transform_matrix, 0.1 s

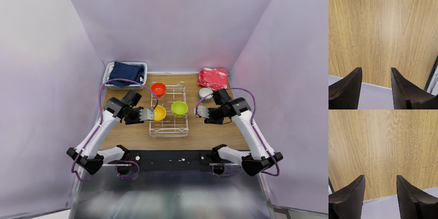R 179 -245 230, 21 22 -95, 98 -3 21, 36. L 179 218 235, 23 -21 -95, -97 -7 -22, 33. Camera -165 49 952, 49 -1 -87, -1 -100 1
right matrix: -0.018 0.978 0.207 0.179 0.975 -0.029 0.221 -0.245 0.222 0.206 -0.953 0.230; gripper: 0.036
left matrix: 0.017 -0.972 0.233 0.179 -0.976 -0.067 -0.208 0.218 0.217 -0.224 -0.950 0.235; gripper: 0.033

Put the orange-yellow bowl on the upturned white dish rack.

right matrix: -0.018 0.978 0.206 0.179 0.974 -0.029 0.223 -0.244 0.224 0.205 -0.953 0.230
left matrix: 0.004 -0.979 0.203 0.171 -0.976 -0.048 -0.211 0.231 0.216 -0.198 -0.956 0.228; gripper: 0.034
